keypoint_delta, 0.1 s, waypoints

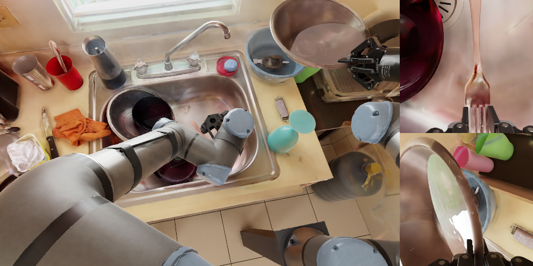R 395 495 405, -31 71 63, 32 70 -64, 11. L 81 813 243, -6 100 4, 79 2 61, 25. Camera 895, 0 93 37, 100 0 0

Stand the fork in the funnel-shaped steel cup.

R501500500503508493496493507 L502496501480500485520501516
